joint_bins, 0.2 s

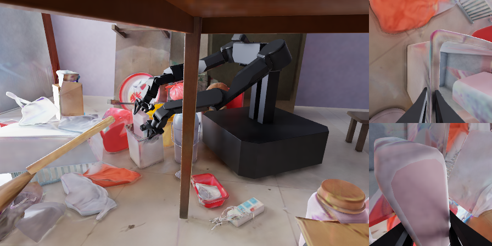R joints -64 23 67 -54 19 54 20, 650 -207 298, 55 0 -84, 79 32 52, 40. L joints 53 11 -45 27 80 34 -33, 613 -58 197, 38 -35 -86, 34 -81 48, 10. Camera 834 1159 731, -32 -88 -34, -94 34 0

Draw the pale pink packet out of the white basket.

118 132 120 117 116 147 140 56 129 127 121 128 139 129 132 13
